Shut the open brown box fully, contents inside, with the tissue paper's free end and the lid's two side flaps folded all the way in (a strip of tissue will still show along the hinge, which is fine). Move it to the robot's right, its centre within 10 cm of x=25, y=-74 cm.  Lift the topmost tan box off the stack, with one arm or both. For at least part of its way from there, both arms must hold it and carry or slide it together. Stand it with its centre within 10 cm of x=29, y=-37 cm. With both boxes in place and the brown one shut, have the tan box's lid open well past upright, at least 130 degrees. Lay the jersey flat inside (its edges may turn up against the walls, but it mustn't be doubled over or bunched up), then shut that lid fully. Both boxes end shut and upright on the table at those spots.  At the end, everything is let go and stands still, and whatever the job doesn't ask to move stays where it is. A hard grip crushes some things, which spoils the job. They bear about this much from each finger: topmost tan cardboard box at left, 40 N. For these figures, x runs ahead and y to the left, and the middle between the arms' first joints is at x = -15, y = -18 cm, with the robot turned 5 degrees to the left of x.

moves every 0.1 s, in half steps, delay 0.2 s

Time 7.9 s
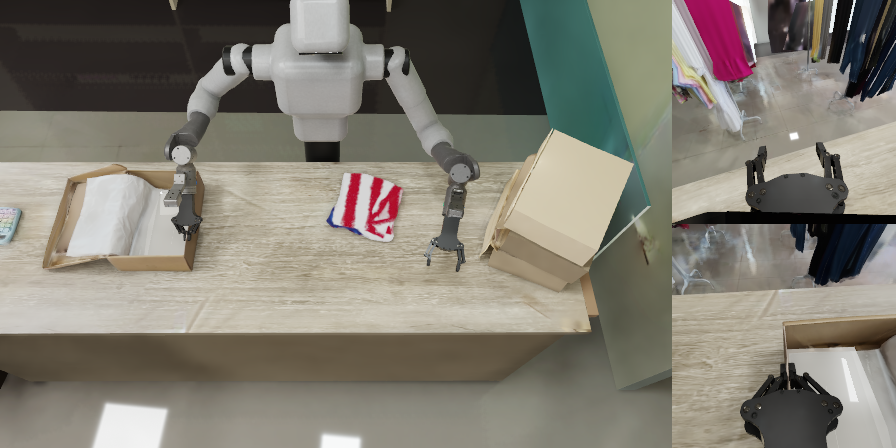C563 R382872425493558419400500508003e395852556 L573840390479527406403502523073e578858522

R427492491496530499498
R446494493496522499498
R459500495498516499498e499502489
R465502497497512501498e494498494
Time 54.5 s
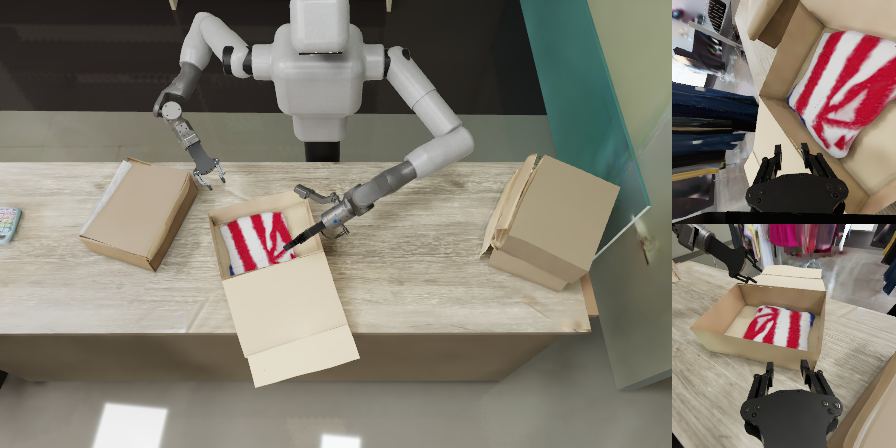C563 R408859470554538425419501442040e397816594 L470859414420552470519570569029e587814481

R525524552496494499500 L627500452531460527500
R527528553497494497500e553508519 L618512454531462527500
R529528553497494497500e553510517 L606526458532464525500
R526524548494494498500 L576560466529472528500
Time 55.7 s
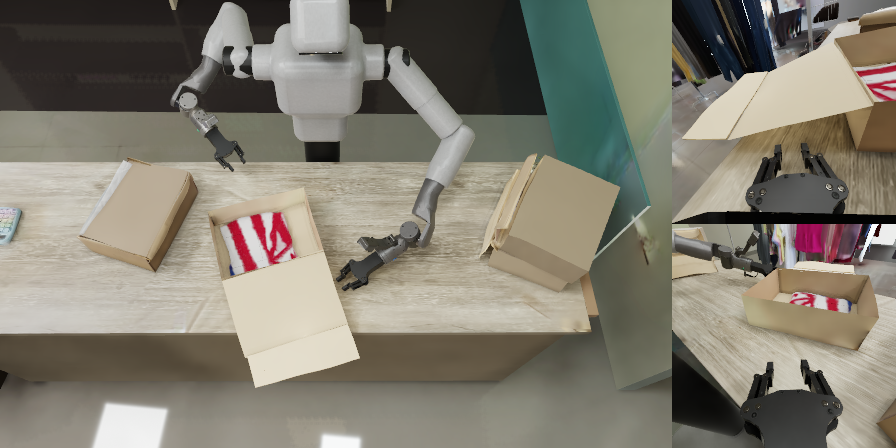C563 R420871494563532429425501434040e415814602 L501885394418526449451514586029e588834493

R499496497e490494499 L437494461498500499500
L472458455489502496500
L500428454482506496500
L517402455475510494500
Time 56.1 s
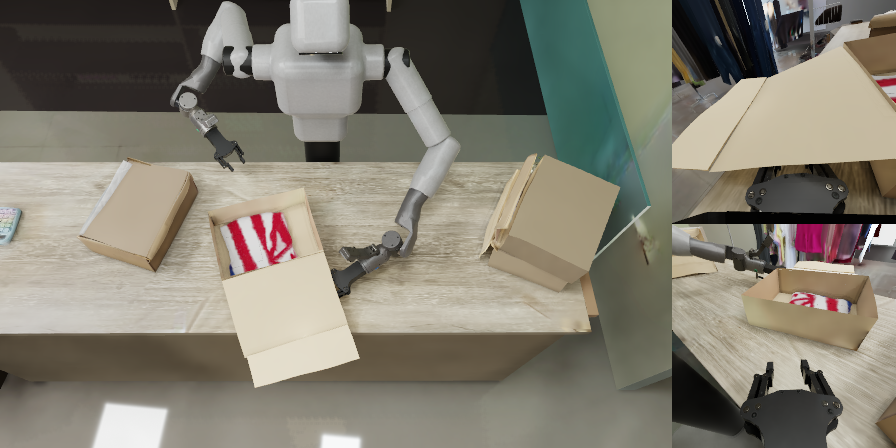C563 R420871494563532429425501434040e414814602 L487883387417524449452516586029e580835487

L516398463470512490500
L513394479464514488500
L509392492463518486500
L501398515463520484500
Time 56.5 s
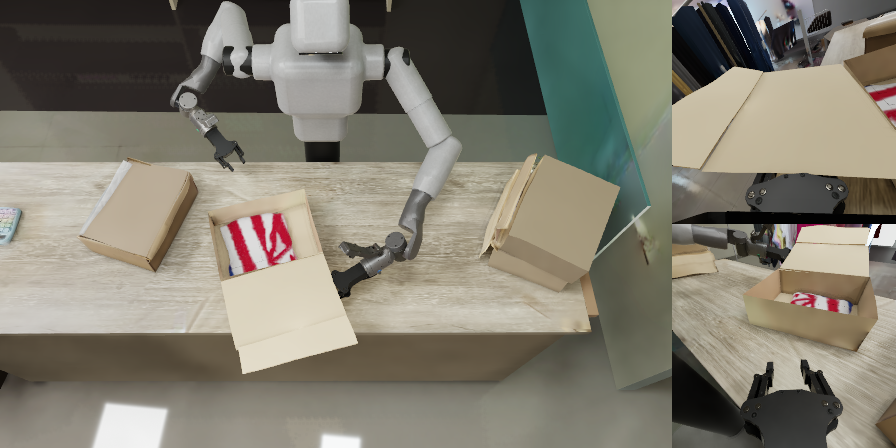C563 R420871494563532429425501434040e414814602 L489862380414518453461537585029e581829483

L494398532465518485500e533470508
L488412551469516486500e538476519
L485416560470516488500
L483432574475514488500
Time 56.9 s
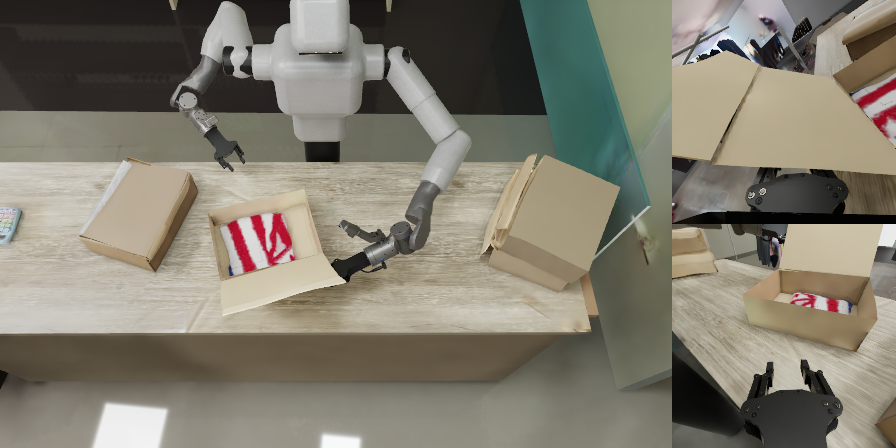C563 R420871494563532429425501434040e414813602 L487842387410517461478560577029e587823484

L479442584476514490500
L476464595483512493500
L475480597491510495500
L492494592497508495500
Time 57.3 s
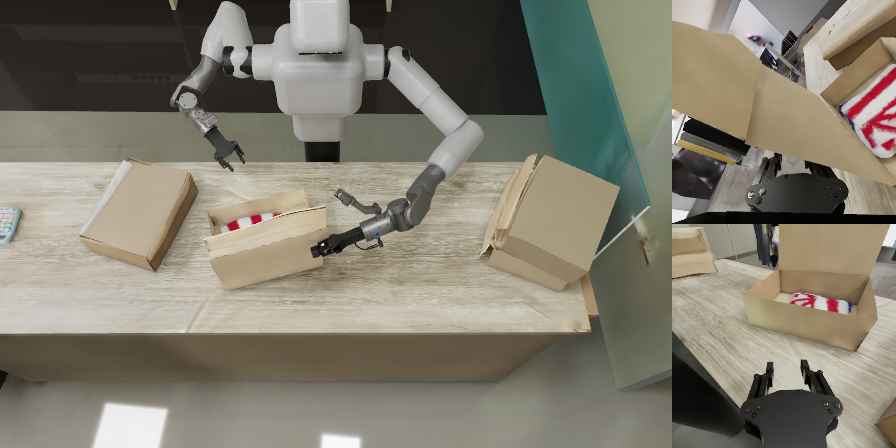C563 R420871494563532429425501434040e414813602 L482830403407516467489573567029e595818489

L509500585
L558500561512494495500
L597498546520488496500
L618496532521482494500e557460598
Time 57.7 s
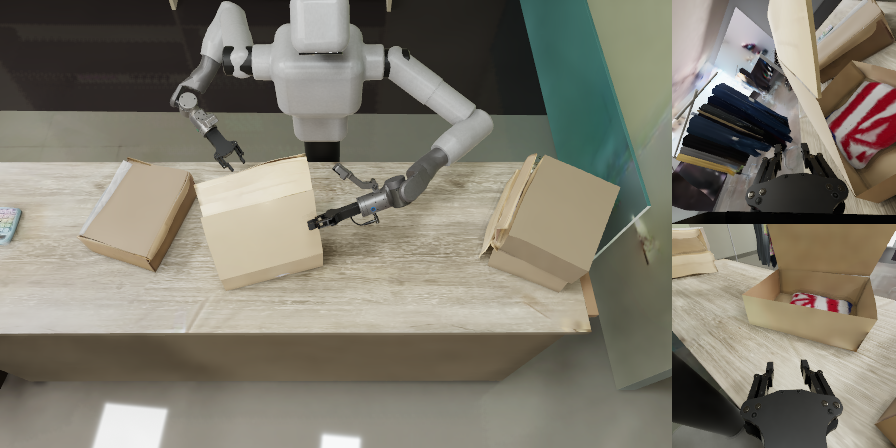C563 R420871494563532429425501434040e414813602 L484828421406518471492572569029e603815500

L615498533521484494500e548454599
L570500518512490495500
L527504502503496497500
L504504501
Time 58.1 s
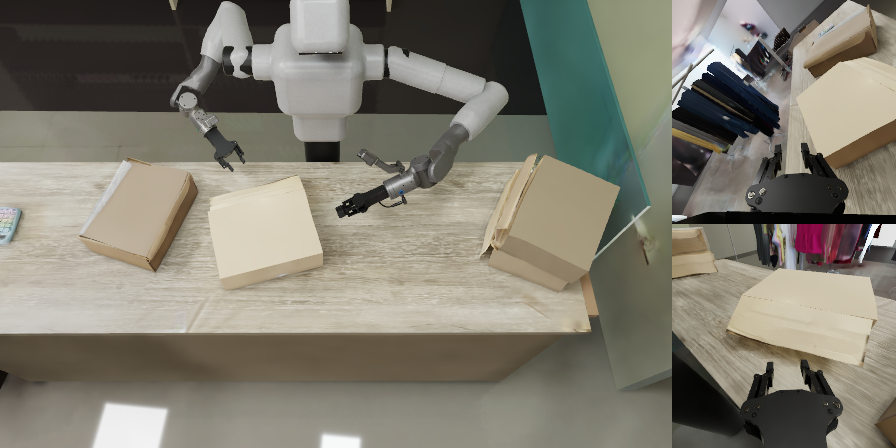C563 R420871494563532429425501434040e414813602 L504827427410525464487563577029e612808514

L505504497
L505504497
L505504497
L505504497
L503504497
hold
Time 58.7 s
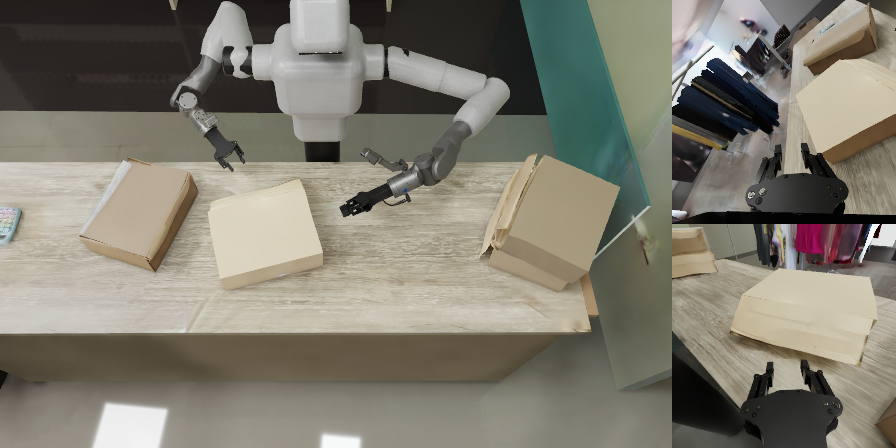C563 R420871494563532429425501434040e414813602 L504827427410525464487562577029e613807516

hold
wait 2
R510514474
R519528447
R525530435496500499500
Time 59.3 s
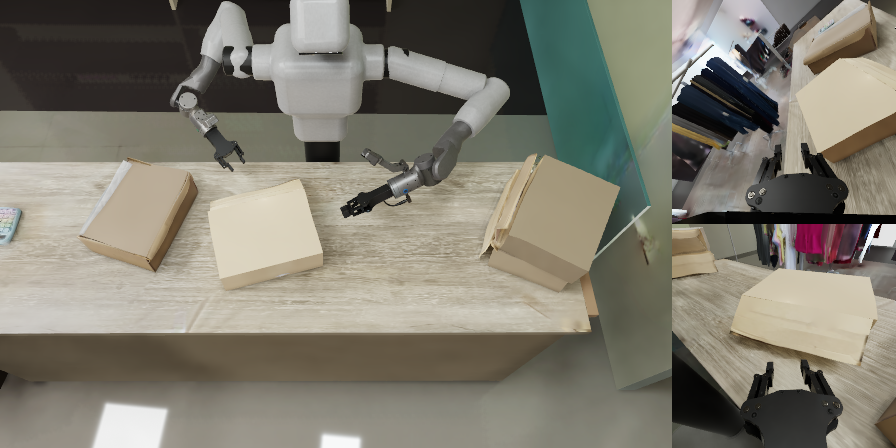C563 R420872492562533429425500434040e413816601 L504827427410525464487562577029e613807516

R523532434
R523530434
R523528436
R520520443
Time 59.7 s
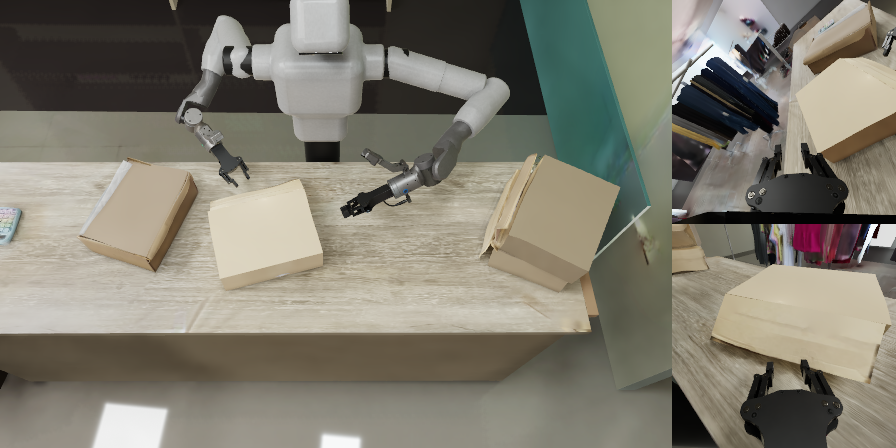C563 R425879479562532428425500434040e409825595 L504827427410525464487562577029e613807516

R518516451
R515514452
R515514454
R512508464
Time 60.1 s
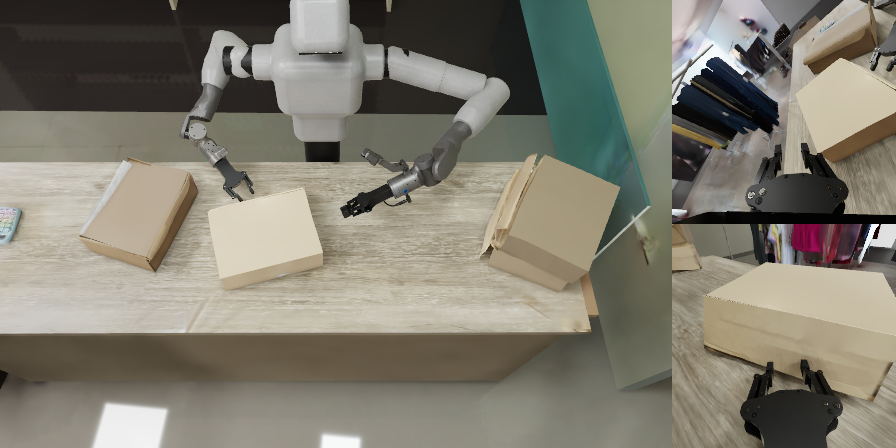C563 R428883469562532428425500434040e406834589 L504827427410525464487562577029e613807516

R509506471
R496480507
R485454541
R477444558
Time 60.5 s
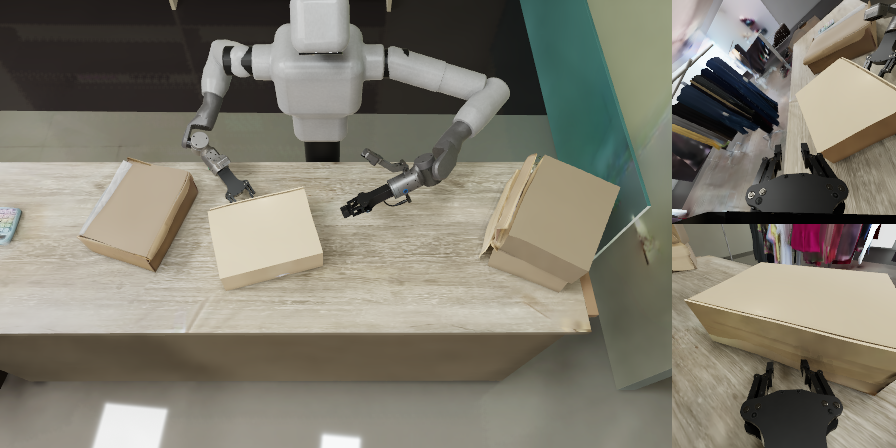C563 R430882465563531429425500434040e405835587 L504827427410525464487562577029e613807516

R477444560
R477444560
R477444560
R485470535
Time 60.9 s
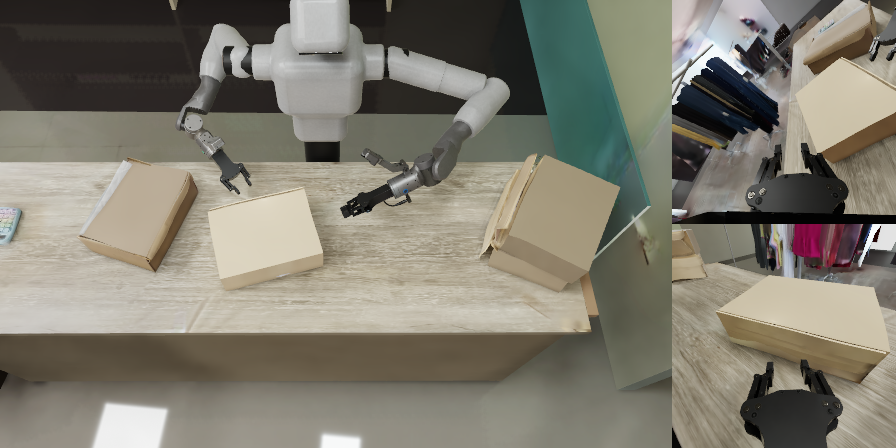C563 R426870476563530429425500434040e407826595 L504827427410525464487562577029e613807516

R492494512
hold
hold
hold
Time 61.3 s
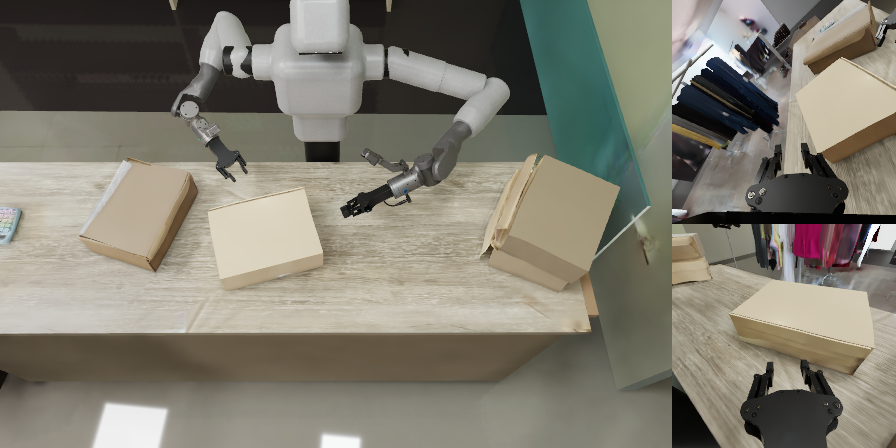C563 R424866481563531429425500434040e410820598 L504827427410525464487562577029e613807516

hold
hold
hold
hold
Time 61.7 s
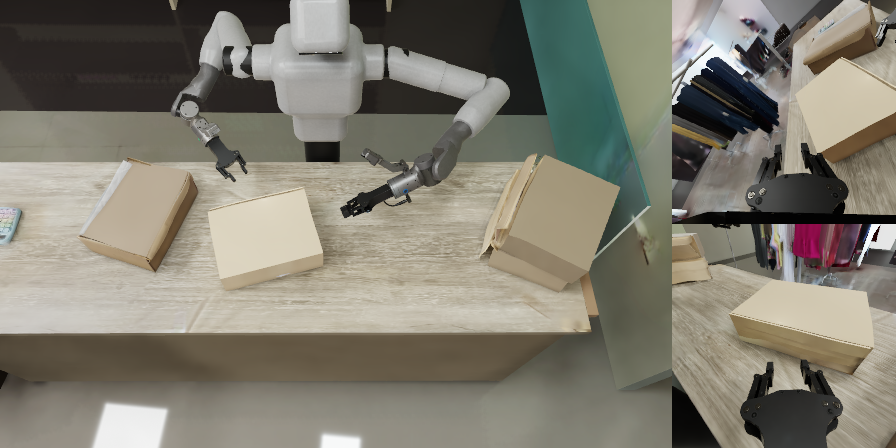C563 R424866481563531429425500434040e410820598 L504827427410525464487562577029e613807516

hold
hold
hold
hold
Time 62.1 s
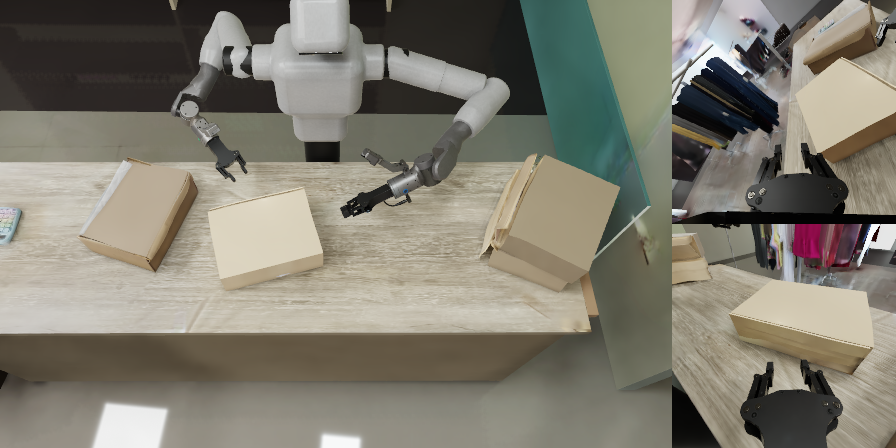C563 R424866481563531428425500434040e410820598 L504827427410525464487562577029e613807516

hold
hold
hold
hold
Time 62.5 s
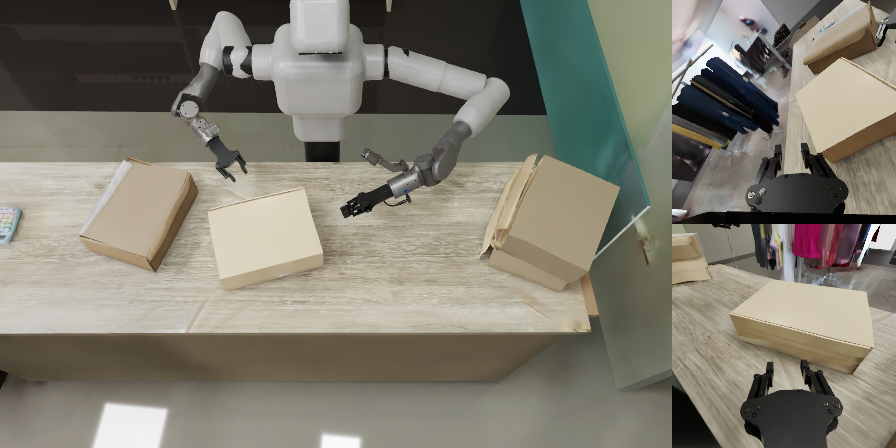C563 R424866481563531428425500434040e410820598 L504827427410525464487562577029e613807516

done
